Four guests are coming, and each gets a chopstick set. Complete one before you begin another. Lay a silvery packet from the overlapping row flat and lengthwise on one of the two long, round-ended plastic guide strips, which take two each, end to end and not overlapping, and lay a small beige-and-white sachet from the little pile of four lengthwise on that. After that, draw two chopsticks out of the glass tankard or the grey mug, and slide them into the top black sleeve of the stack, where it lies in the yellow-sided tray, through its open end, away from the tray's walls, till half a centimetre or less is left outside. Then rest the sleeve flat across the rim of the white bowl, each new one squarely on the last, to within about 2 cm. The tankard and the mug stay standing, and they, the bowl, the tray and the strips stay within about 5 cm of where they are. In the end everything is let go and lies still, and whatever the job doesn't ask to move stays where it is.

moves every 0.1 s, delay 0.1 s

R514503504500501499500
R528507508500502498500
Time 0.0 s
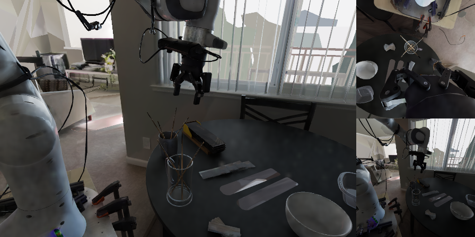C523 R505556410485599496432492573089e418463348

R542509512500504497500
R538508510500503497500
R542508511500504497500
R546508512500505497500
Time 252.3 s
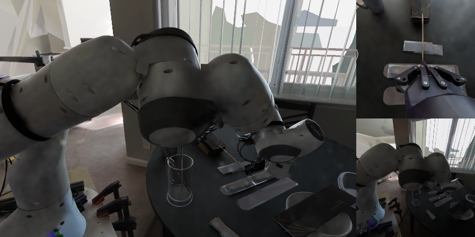C523 R571634422475581552590501543005e495522338

R502500499
hold
hold
hold
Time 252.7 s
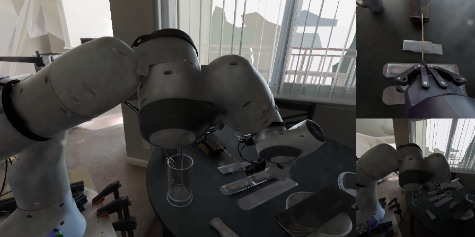C523 R571635422475582552590500543005e495522338

hold
hold
R501499498
R502499495
R502499495
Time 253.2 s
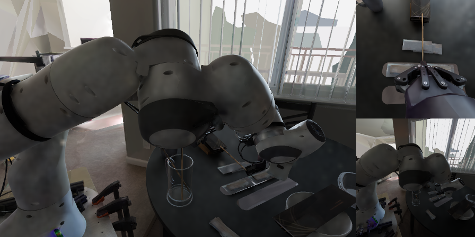C523 R572635422476582552590500543005e495523338

R500501497
R499504499
R498503500
R498503501
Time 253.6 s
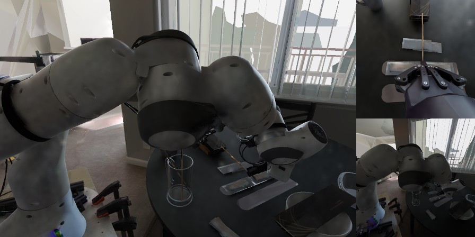C523 R572635420476581553591499542005e496523337

R498502501
R498501501
R498501501
R498500501
R498500501
R498500501
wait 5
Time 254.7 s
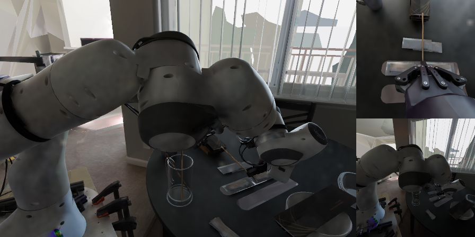C523 R572636421476581553590499543005e496523337

hold
hold
hold
hold
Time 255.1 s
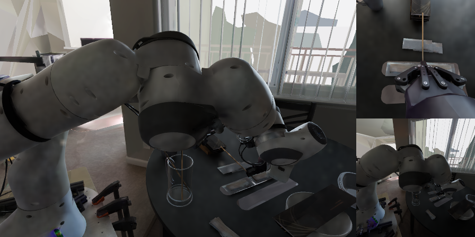C523 R572636421475581553590500543005e496523337

hold
hold
hold
R500501499
R500502501
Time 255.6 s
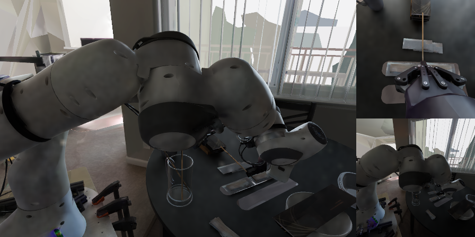C523 R572636421475581553590500543005e496523337

R500502501
R500502501
R500502501
R500502501
R500502501
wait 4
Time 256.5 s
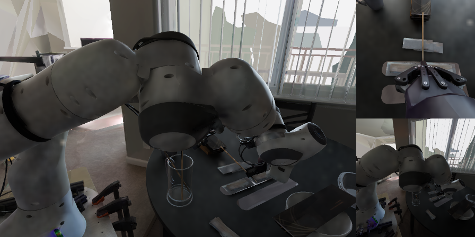C523 R572636421475581552590500543005e496524337

hold
hold
hold
R501501500
R501502500
R501502500
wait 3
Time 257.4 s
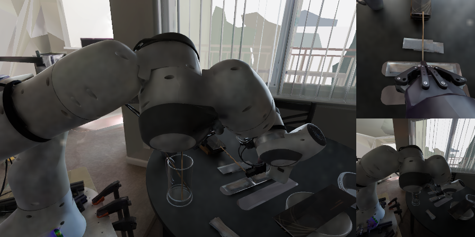C523 R571637421475581553590500543005e496524338

hold
hold
hold
hold
R500500501
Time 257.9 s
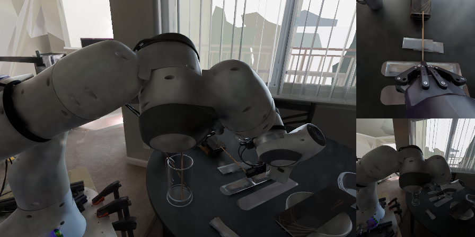C523 R572637421475581552590500543005e496524338

R499500502
R499500502
R499500502
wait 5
R500491500495499498496
R502482499490499496496
R503473498485498494496
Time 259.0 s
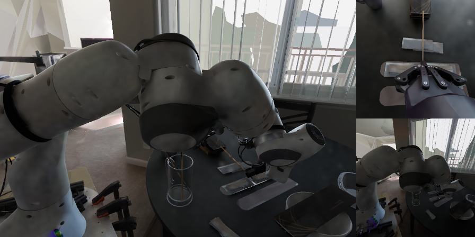C523 R572637422476582552590499543005e496523339

R503466496482498493496
R501471492485499495496
R499480487490500497496
R500474476494500499496
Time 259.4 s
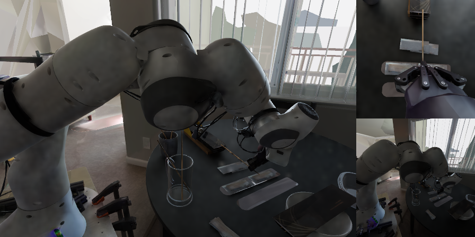C523 R575630424481589541589499545005e494517344

R502466467496501500496
R499471473497500501496
R493478481498500502496
R487488492499499503496
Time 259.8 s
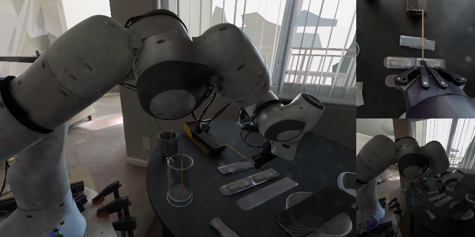C523 R578624419484591538590498544005e493513344

R484495498499499503496
R485496498499499503496
R488494498
R491492497
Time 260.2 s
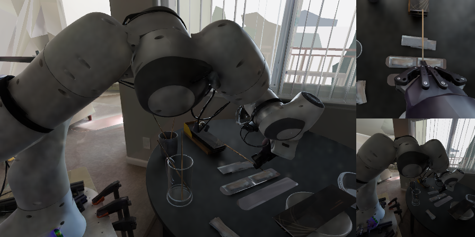C523 R577624418483591537589499545005e492512344

R492492496
R492492496
R492492496
R493493496
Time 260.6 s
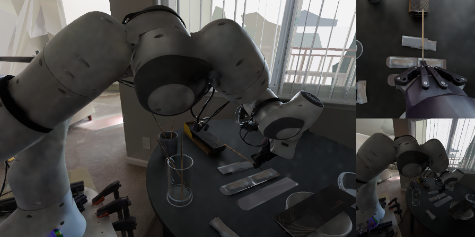C523 R576624418483591537589499545005e492511344

R495495496
R497498497
R498500500
hold
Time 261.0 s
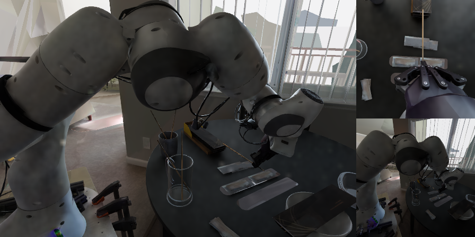C523 R575622417482592535589500545005e491509343

R500501503
R501500503
R502500503
R502500502
